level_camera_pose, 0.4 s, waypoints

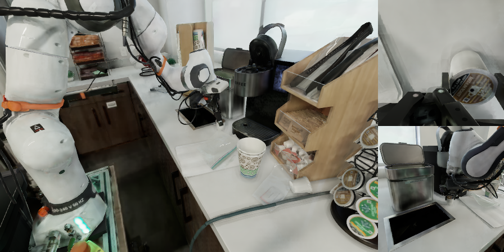R 114 444 791, 27 96 0, 1 0 100, 49. Camera 487, -4 50 87, 100 9 0
R529611448527596500501500600049

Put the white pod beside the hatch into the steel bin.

R528611448527596500501500600009
